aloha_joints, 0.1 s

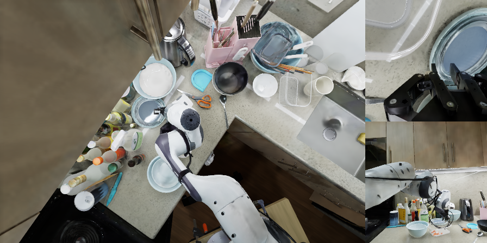R joints -9 63 15 -60 3 145 17, 864 40 42, 35 23 -91, 32 88 35, 26. Camera 718 3 861, 5 -3 -100, -44 -90 0
[-0.154, 1.106, 0.267, -1.054, 0.060, 2.523, 0.302, 0.31]

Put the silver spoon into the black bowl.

[-0.175, 1.031, 0.274, -1.136, 0.067, 2.527, 0.297, 0.30]
